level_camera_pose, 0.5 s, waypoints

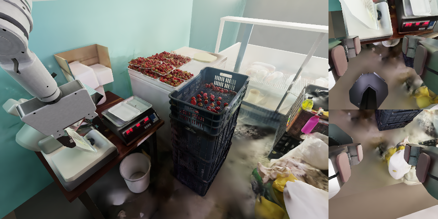R 516 344 200, 0 95 31, 78 -20 59, 101. L -316 465 430, -15 91 39, 78 -13 61, 102. Base. Camera 874, 0 62 78, 100 1 0
R629586300500595531578480559101 L421616358485591539578487561102 B500500500

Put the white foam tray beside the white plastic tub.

L437637355472588538579499561102 B500500497
